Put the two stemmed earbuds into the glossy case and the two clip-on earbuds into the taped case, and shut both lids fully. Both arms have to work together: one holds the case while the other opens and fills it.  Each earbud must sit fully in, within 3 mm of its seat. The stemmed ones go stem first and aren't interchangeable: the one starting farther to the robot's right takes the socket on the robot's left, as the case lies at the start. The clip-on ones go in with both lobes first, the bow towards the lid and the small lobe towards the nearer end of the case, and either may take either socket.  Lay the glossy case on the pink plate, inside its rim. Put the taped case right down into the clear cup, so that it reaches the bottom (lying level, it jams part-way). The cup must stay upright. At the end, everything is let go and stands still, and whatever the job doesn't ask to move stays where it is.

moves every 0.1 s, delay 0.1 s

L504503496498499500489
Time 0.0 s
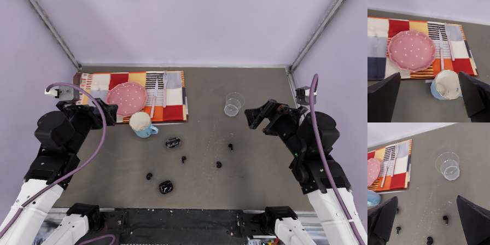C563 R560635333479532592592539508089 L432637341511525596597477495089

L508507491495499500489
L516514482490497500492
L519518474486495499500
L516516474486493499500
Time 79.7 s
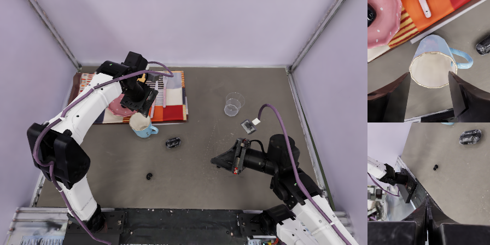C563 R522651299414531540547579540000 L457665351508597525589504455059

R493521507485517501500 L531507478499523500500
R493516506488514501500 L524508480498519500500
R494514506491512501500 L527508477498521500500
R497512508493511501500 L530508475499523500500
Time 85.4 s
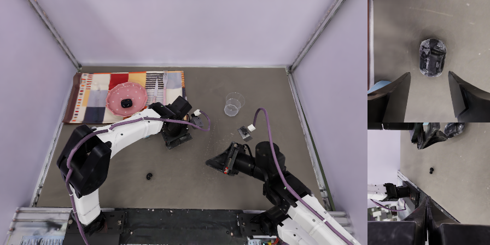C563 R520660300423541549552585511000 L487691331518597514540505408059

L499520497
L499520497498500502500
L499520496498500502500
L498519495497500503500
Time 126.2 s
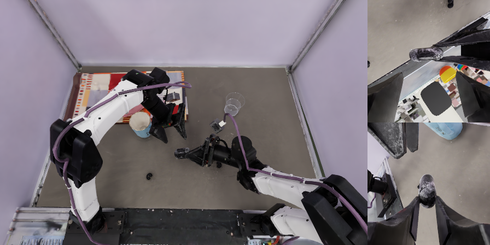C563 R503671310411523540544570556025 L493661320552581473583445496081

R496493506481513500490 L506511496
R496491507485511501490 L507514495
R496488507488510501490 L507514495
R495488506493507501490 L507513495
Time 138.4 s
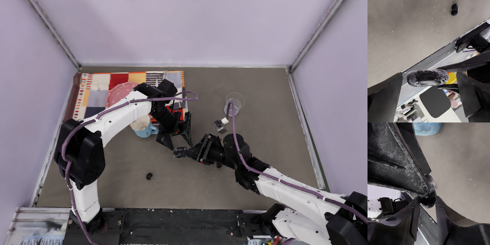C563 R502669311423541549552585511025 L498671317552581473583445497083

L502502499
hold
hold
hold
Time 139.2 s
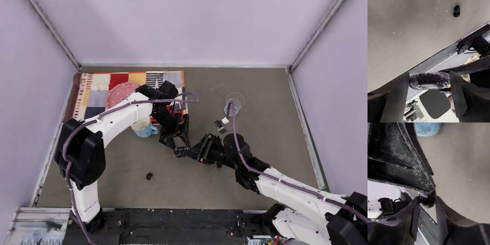C563 R502669311423541549552585511025 L499673317551582473584446498062

L501498499500500499479
L501498499500500499479
L501498499
L501498499
L501498499
L501498499
L501498499
L501498499
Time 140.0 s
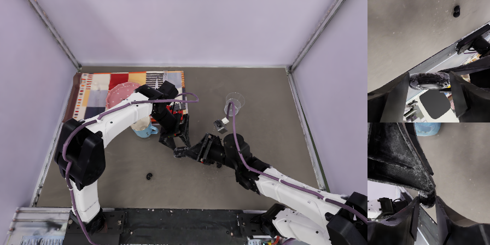C563 R502669311423541549552584511025 L499673317551582473584446498062

L501498499
L501498499
L501498499
L501498499
L501498499
L501498499
L501498499
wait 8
R500501501502499500490
R500501500504497500490
R500501500509494500490
R500502498515490500490
R500503497520487499490
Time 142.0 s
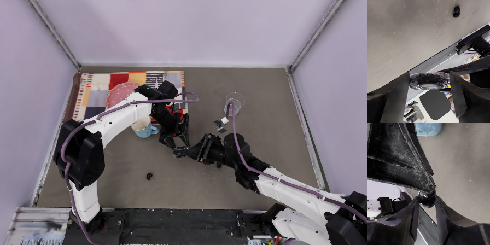C563 R502668311422540549552584515025 L498673317551582474584446497061

R501504496524485500490 L502501498
R502504496525484499490 L503500498
R502504495526484499490 L503500497
R503503495527484499490 L503500497
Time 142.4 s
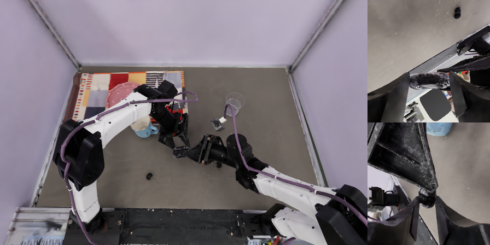C563 R502669311416531544549580536025 L498673317551582475585447497061

R503504495528484499490 L503500497
R503504496528484500490 L503500497
R503504496528485500490 L503500497
R503504496527485500490 L504500496
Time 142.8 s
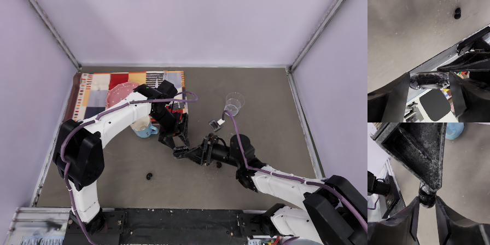C563 R502669311411523538542571556025 L498673317551582475585447498060

R504503495527485499490 L504499496498502498490
R504503496527485499490 L504499496498502498490
R504503496527485499490 L504499496498502498490
R504504496527485499490 L504499496498502498490
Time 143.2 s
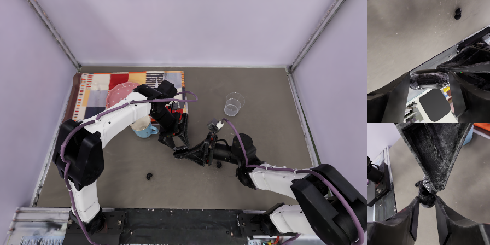C563 R502670310405514528531554578025 L498673318551583475585447498060

R504504496527485499490 L504499496498502498490
R504504497527485499490 L504499496498502498490
R504504498526485499490 L504500497
R503504500525485499490 L503500498
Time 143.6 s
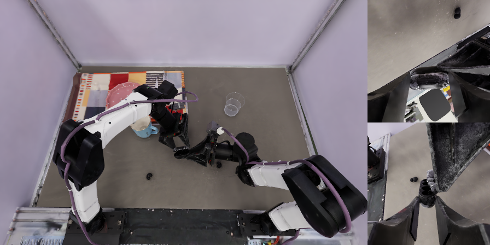C563 R503670310402509516518533593025 L498673317551582475585447498059

R502504500525486499490 L503500499
R502504501524486499490 L502500500
R502505503524488499490 L501501501499500500486
R503504503520490499490 L493508506501498505500
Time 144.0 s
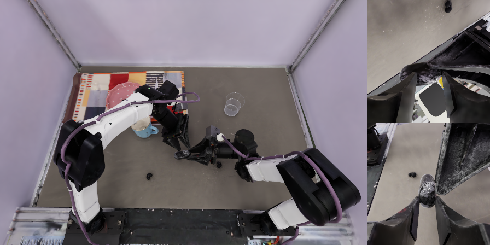C563 R503671309400506502503512599025 L501670315556578471581441496041

R504504504515494499490 L489513508502497508500
R504505503509497499490 L488514507501497508500
R504505503505499499490 L489514507501497508500
R504505503 L489514506501498508500
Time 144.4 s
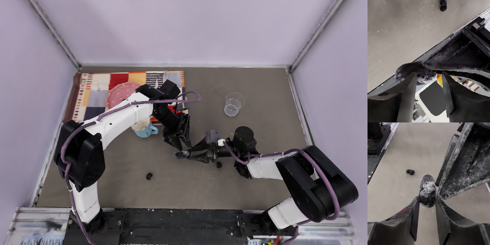C563 R503671309400505496495497600025 L502669315557577471580440496040

R503504503 L490512505501498507500
R503504503 L492509504501498505540
R503503502 L496505503502499503540
R502503501 L498503501501500501531
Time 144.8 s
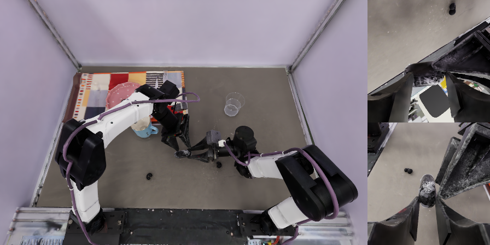C563 R503671310400506496496494600025 L500672316552581472583445497064

R500503499
R500503497
R500502497
R500501498
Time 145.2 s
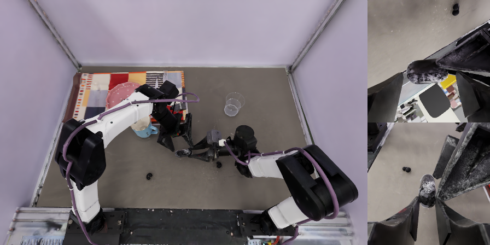C563 R504671311400506497497494600025 L499672316551581472584446498081

R500501498 L502499500
R500500498 L499494502
L496490504
L492484506
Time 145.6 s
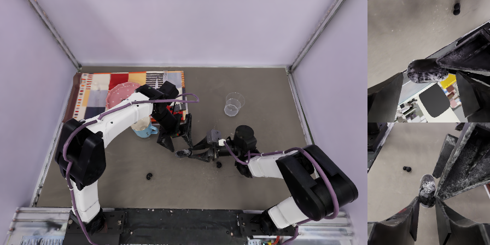C563 R504672311400507497497495600025 L499673316551581472584446498081

L489479508
L489476509
L490476507
L492479504
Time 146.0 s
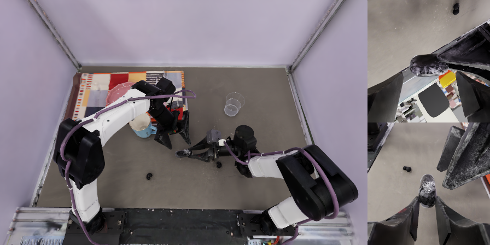C563 R504672311400507497497495600025 L496670318551581473584447499081

L494481503
L494482503
L494482504
L494482504
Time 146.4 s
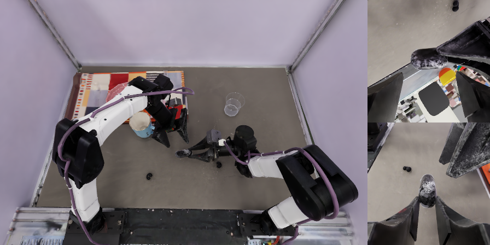C563 R504672311400507497497495600025 L495667318551582472585447499081

L494482504502501498500
L496484503502501498500
L498487502502501498500
L499488502502501498500
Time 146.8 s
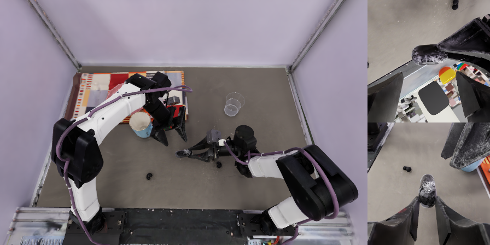C563 R504672311400507497497495600025 L493665319551582472585447499081

L499488503503501498500
L499488503503501498500
L499488503503501498500
L499490503503501498500
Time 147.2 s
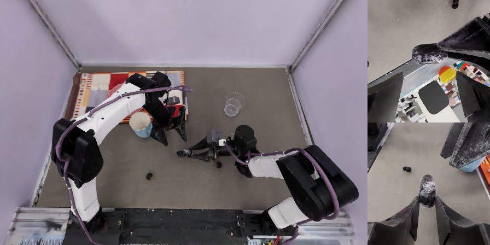C563 R504672311400507497497495600025 L493665319551582472585447498081

L499492502
L499495500
L500495499
L501496500
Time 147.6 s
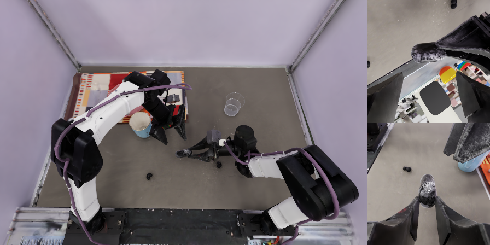C563 R504672311400507497497495600025 L493663320551582473584446497081

L501496500
L501496500
L501497500
L501498500
hold
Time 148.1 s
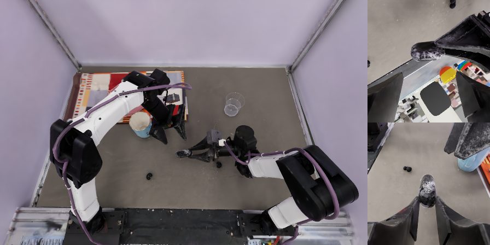C563 R504672311400507497497495600025 L493662320551582473584446497081

hold
hold
R499500500497501500490
R499500500495503500490
R499499501489507500490
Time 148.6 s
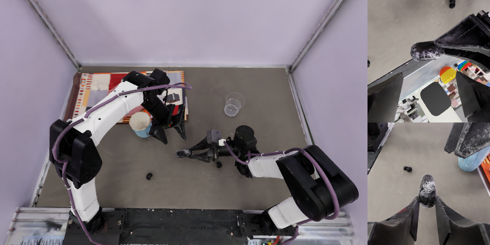C563 R504672310400507497497497600025 L493662320551582473584446497081

R499498502485511500490
R497495503481514501490
R496493504480515501490
R495492504478516501490
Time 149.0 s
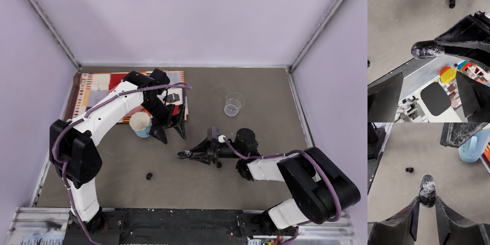C563 R504673310400508505506513599025 L493662320551582474584446497081

R495492505477517501490
R496494505476517501490
R497498505474517500490
R497502505473518500490
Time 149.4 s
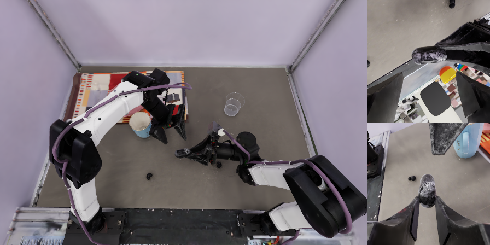C563 R503670310402509517519532593025 L493662320552581473584446497081

R497502504472518500490
R497503503472518500490
R498502504472518499490
R499503504472518499490
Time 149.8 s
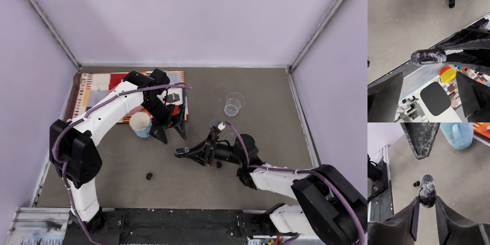C563 R503669310405513528530551581025 L493662320552581473584446497081

R499503504472518499490
R498503504473518499490 L501503499
R498502505473518499490 L503505498
R497500506477516499490 L505508497
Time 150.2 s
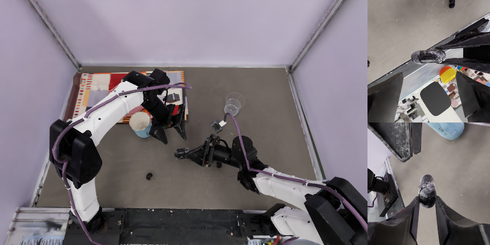C563 R503669310410522538542569559025 L493662320552581473584446497081

R497497508481514500490 L505510496
R495494510486512500490 L506513496
R495492510488510501490 L506515494
R494490509493507501490 L505512496
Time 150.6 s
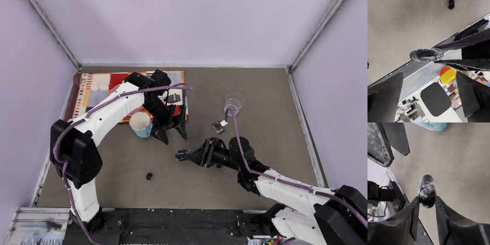C563 R504672309416532544549579537025 L494663320552581474584445496081

R494488508491509502490 L505512496
R493487508487511502490 L505512497
R493486508488511502490 L503511496
R493487509490510501490 L502510496
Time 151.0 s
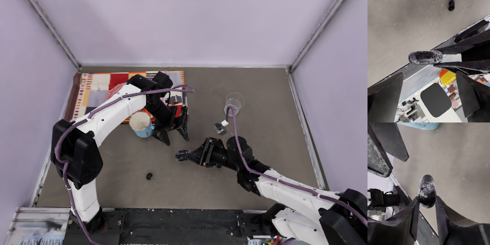C563 R504672309420538546552582523025 L495665319552581474584445496081

R494490508494507501490 L501508497
R495491507497504501490 L500508497
R494490507 L500508497
R493488508502501502490 L500508496
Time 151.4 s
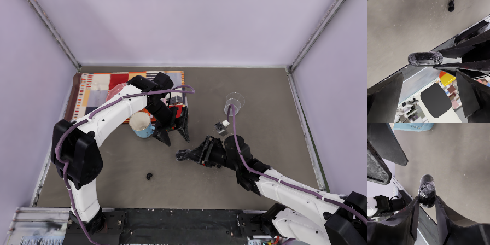C563 R504672309424544547554584509025 L496665319552581474584445496081

R493486508504501502490 L500506497
R493486508504501502490 L501503498
R494488507504500501490
R496492505
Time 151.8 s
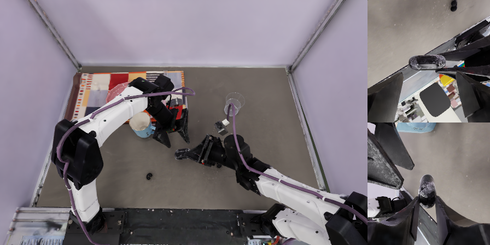C563 R503671310423543548553584509025 L496667318552581473584446497081

R498497503
hold
R500503499
R500503499
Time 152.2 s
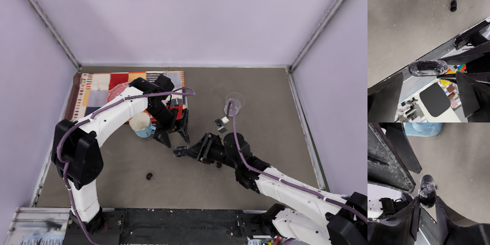C563 R502668311423541549552585511025 L496667318552581473584446497081

R500503499
R500503499
R500503499
R500502500
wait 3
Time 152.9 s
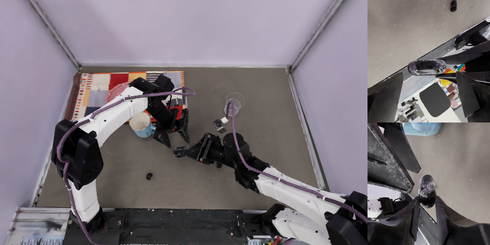C563 R502669311423541549552584511025 L496667318552581473584446497081

hold
L500503498502502501500
L502507497505505503500
L504509496505505503500
L505509498506505503500
L504510500506504502500
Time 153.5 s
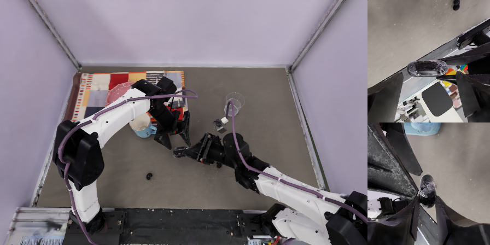C563 R502669311423542548553584511025 L497668316549583473585448495081

L503510501505503502500
L503510501504503501500
L504509501503502500500
L503507501503502500500
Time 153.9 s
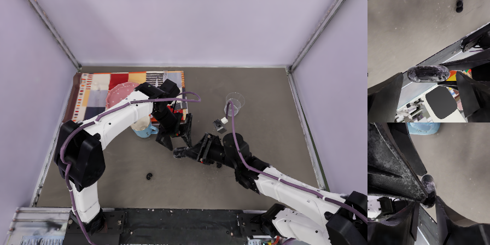C563 R502669311423542548553584511025 L498671316547584474586449491081

L502506501
L501503502
L501503502
L500502501
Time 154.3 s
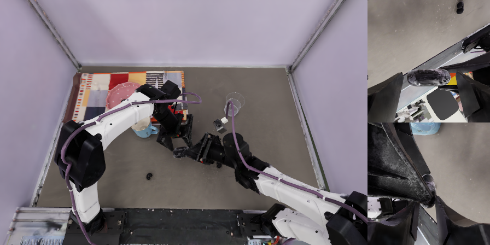C563 R502669311423542548553584511025 L498672316548584475585449490081

L500503501
L500502501
L500502501
hold
hold
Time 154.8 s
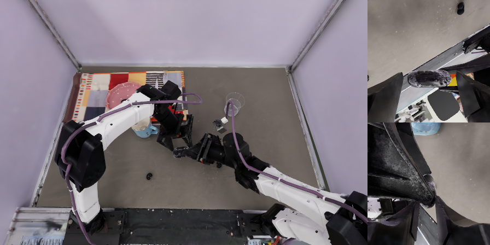C563 R502669311423542548553584511025 L498672316547585475586449490081

hold
L500500501500500500460
L500500501500500500460
L500500500500500500469
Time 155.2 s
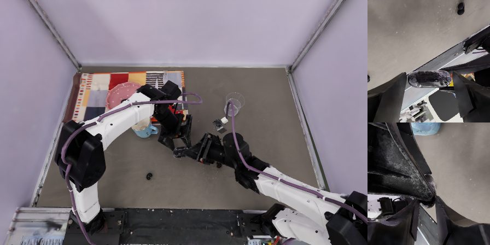C563 R502669311423542548553584511025 L498672316547585475585449489068

L499500500500500500476
L499500500500500500476
L499500500500500500476
L499500501
L500500500
L500500500
L500500500
R500500500500500501514
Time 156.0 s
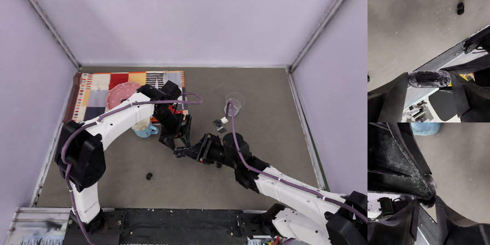C563 R502669311423542548553584511025 L498672316547585475585449489065

R500500500500500501509
R500500500500500501508
R501502498
R501504498
